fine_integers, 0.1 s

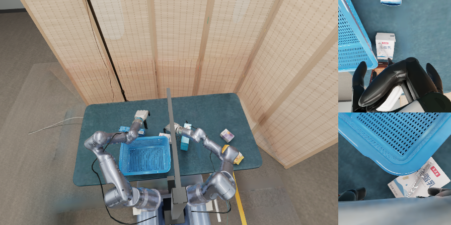R 445 -25 91, -37 27 -89, 74 66 -11, 91, tips -25 77 134, -33 152 135, -35 78 86, -46 79 69, -62 78 62. L 524 135 194, -9 -49 -87, 99 -17 0, 99, tips 27 72 135, 37 157 132, 37 79 83, 48 81 66, 63 81 57. Camera -137 18 1277, 56 -3 -83, -7 -100 -1
44524,-2481,9091,-11214,-24260,-1246,9106,-2523,7652,13359,-3253,15212,13501,-3451,7812,8556,-4649,7874,6942,-6190,7827,6196,52356,13530,19395,21004,17783,-5644,9894,2732,7245,13469,3692,15738,13218,3727,7884,8306,4761,8085,6555,6306,8137,5696

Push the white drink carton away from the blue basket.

44141,-2356,8359,-11539,-23843,-1341,9865,-2520,7668,13349,-3257,15180,13508,-3451,7812,8556,-4648,7874,6940,-6190,7827,6195,52367,13531,19405,21005,17778,-5638,9900,2732,7237,13473,3692,15738,13218,3727,7884,8306,4761,8085,6555,6306,8137,5696
